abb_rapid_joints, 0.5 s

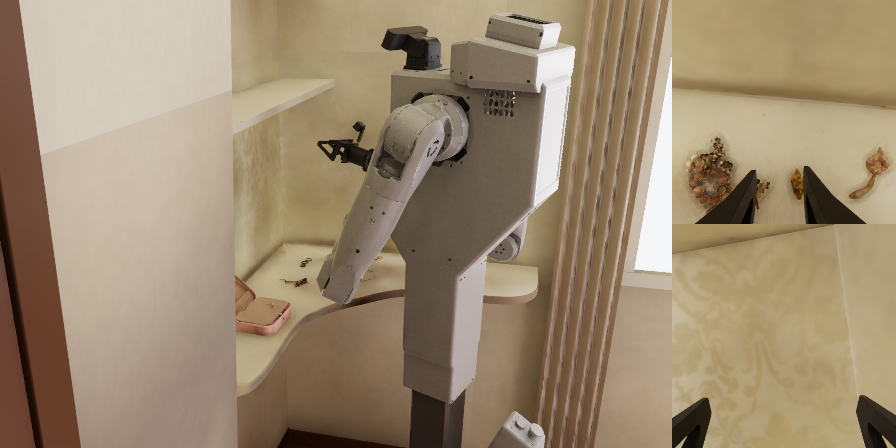R joints 11 -13 5 130 -25 -12 -4, 537 -172 420, 94 21 26, 27 -94 -20, 90. L joints 22 10 -65 -90 20 44 -5, 463 -257 61, 45 -59 -67, -85 -51 -12, 28. Camera -704 1462 891, 56 -76 -34, -81 -59 0
T_ROB_R: MoveAbsJ [10.8,-13.4,4.9,130.4,-25.1,-12.0,-3.8], vmax, fine, tool0;
T_ROB_R: g_MoveTo 89.9;
T_ROB_L: MoveAbsJ [21.8,10.0,-64.9,-90.4,19.7,44.0,-4.9], vmax, fine, tool0;
T_ROB_L: g_MoveTo 28.1;

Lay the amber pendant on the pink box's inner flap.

T_ROB_R: g_MoveTo 89.4;
T_ROB_L: MoveAbsJ [21.3,9.5,-66.0,-86.9,19.4,40.3,-4.0], vmax, fine, tool0;
T_ROB_L: g_MoveTo 27.9;
